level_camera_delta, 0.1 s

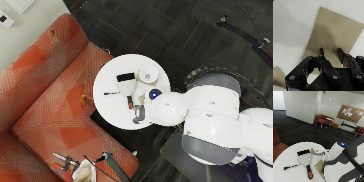R 88 986 136, -1 100 1, -67 0 -75, 39. Camera 998, 0 97 23, 100 0 0

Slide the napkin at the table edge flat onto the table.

R489503495498501499501
